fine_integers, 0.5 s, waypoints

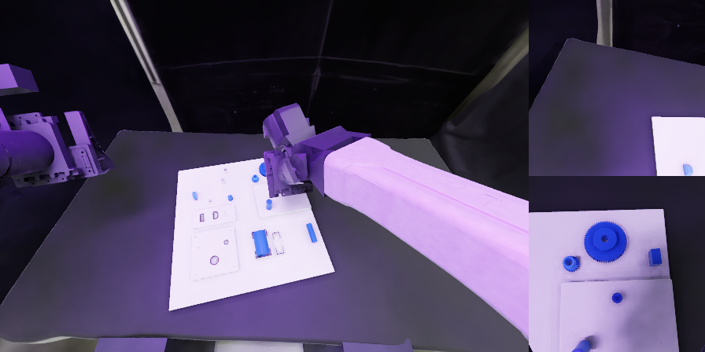R 364 -70 95, 51 9 -86, 18 -98 0, 46. L 338 319 218, 73 15 -66, 21 -98 1, 73. Camera 121 -17 510, 57 0 -82, 1 -100 0
36426,-7011,9453,-29739,-2660,-8295,4606,33782,31946,21809,-27816,-3087,-12550,7299

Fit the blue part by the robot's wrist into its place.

43450,-9996,8289,-29164,-3095,-9578,4654,33759,31931,21813,-27826,-3102,-12542,7299
